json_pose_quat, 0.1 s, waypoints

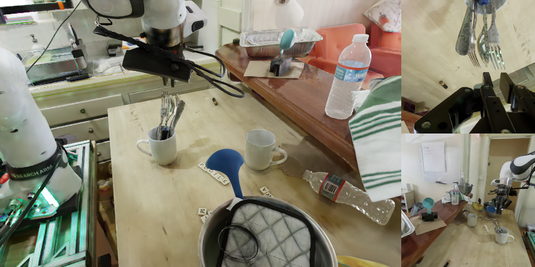R 369 27 243, 8 52 -85, -86 47 21, 18. Camera 254 -590 496, 25 78 -57, 94 -33 -5
{"arm": {"position": [0.369, 0.027, 0.243], "rotation": [0.168, -0.467, 0.840, 0.218], "gripper": 0.018}}

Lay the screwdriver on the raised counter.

{"arm": {"position": [0.366, 0.033, 0.225], "rotation": [0.201, -0.488, 0.820, 0.221], "gripper": 0.019}}
